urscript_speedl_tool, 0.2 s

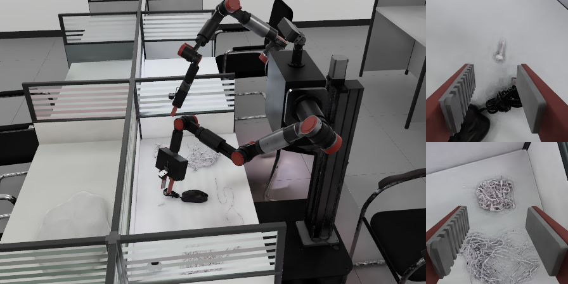R -184 1029 1764, -40 91 5, 16 1 99, 46. L -198 1192 1399, -22 95 -23, -71 1 71, 33. Camera 1275, 0 56 83, 100 0 0

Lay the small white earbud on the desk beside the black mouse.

speedl(in_tool([0.000, 0.000, 0.000, 0.00, 0.00, 0.00]), a=5) # right
rq_move(86) # right
speedl(in_tool([0.003, 0.003, -0.004, 0.00, 0.00, 0.00]), a=5) # left
rq_move(140) # left
